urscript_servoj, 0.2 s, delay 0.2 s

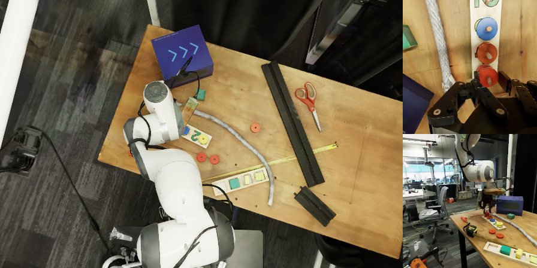R joints -3 30 17 -109 -11 136 -46, 612 134 52, -2 0 -100, -90 43 1, 35. Camera 332 -14 1374, 17 1 -99, 6 -100 0
servoj([-0.0587, 0.5216, 0.2885, -1.9028, -0.1849, 2.3790, -0.8007])
rq_move(145)

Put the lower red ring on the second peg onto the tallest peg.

servoj([-0.0599, 0.5178, 0.2876, -1.9219, -0.1875, 2.4067, -0.7982])
rq_move(192)
